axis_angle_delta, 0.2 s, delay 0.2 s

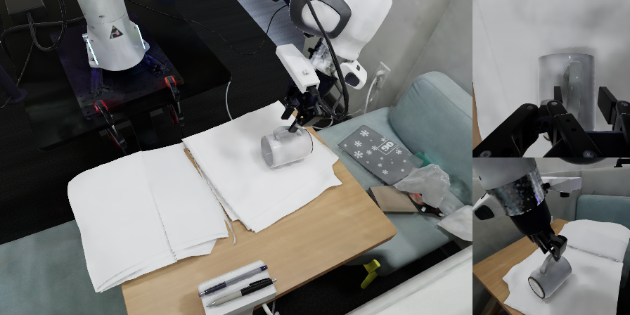R 475 281 143, -10 -36 -93, -97 23 2, 43. Camera 882 -125 717, -52 32 -79, 52 85 0

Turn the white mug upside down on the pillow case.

position: 0.4 -0.2 -2.2; rotation: 0.15 -0.22 0.96 0.5; gripper: 4.3
